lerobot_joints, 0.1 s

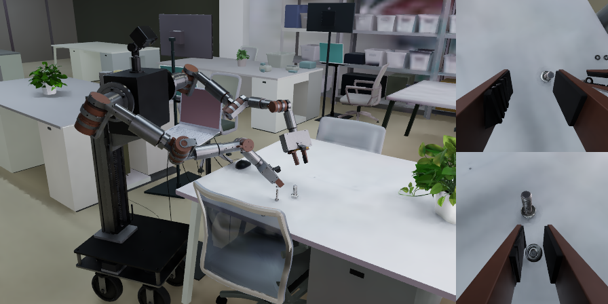R joints -32 91 40 -46 27 49 21, 671 20 93, 60 35 -72, 51 -86 0, 19. L joints -152 -94 125 -40 -33 66 4, 749 125 173, 37 -33 -87, -67 -75 0, 44. Camera 1027 -1680 875, -32 88 -34, 94 34 0
{"right_j1.pos": -31.5, "right_j2.pos": 90.8, "right_j3.pos": 40.2, "right_j4.pos": -46.0, "right_j5.pos": 27.1, "right_j6.pos": 48.9, "right_j7.pos": 20.6, "right_grip.pos": 27, "left_j1.pos": -152.0, "left_j2.pos": -93.9, "left_j3.pos": 125.2, "left_j4.pos": -40.3, "left_j5.pos": -32.6, "left_j6.pos": 66.0, "left_j7.pos": 4.4, "left_grip.pos": 61}

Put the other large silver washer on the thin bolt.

{"right_j1.pos": -31.7, "right_j2.pos": 90.9, "right_j3.pos": 40.0, "right_j4.pos": -46.2, "right_j5.pos": 26.6, "right_j6.pos": 48.9, "right_j7.pos": 21.3, "right_grip.pos": 23, "left_j1.pos": -152.0, "left_j2.pos": -93.9, "left_j3.pos": 125.2, "left_j4.pos": -40.3, "left_j5.pos": -32.6, "left_j6.pos": 66.0, "left_j7.pos": 4.4, "left_grip.pos": 60}
